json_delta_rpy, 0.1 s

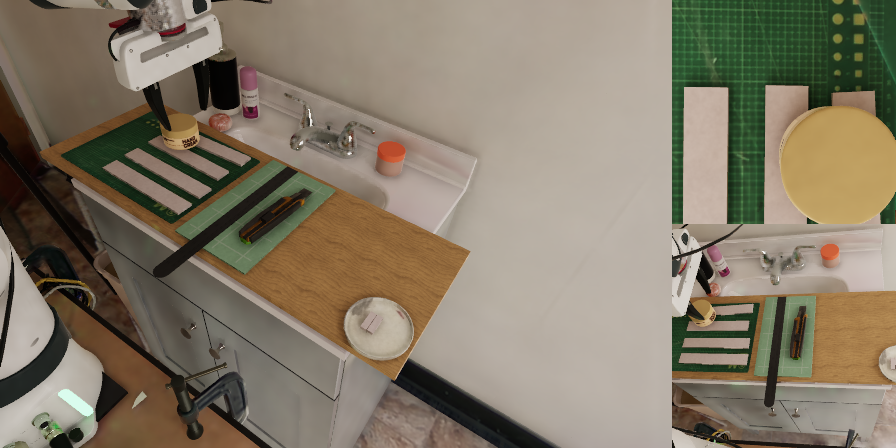R 446 176 102, 4 -2 -100, 100 -3 4, 82. Camera -36 -420 533, 63 34 -70, 53 -85 7

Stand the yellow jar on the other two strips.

{"arm": {"position": {"x": -0.2, "y": -0.4, "z": 0.0}, "grip": 1.00}}
